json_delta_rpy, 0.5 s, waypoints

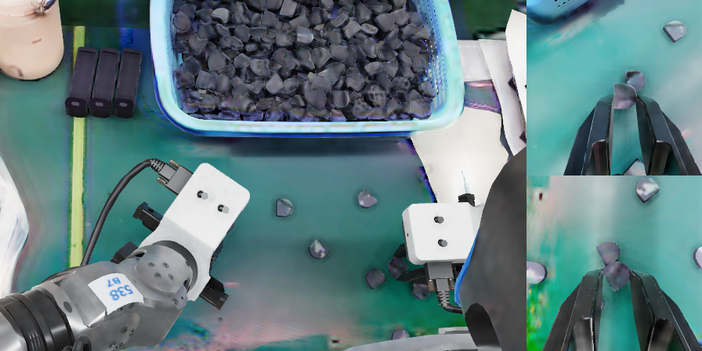R 158 -78 33, -1 50 -87, 100 2 1, 18. L 197 117 29, 53 -39 -75, -59 -80 0, 15. Camera -4 201 718, 34 -19 -92, -6 -98 18

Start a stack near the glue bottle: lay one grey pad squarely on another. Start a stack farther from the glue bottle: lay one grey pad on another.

{"right": {"position": {"x": -2.8, "y": -5.9, "z": -2.6}, "rotation": {"roll": -0.1, "pitch": 0.6, "yaw": -3.2}, "grip": 0.14}, "left": {"position": {"x": -5.5, "y": -4.1, "z": -2.0}, "rotation": {"roll": -0.2, "pitch": 0.4, "yaw": 3.4}, "grip": 0.14}}
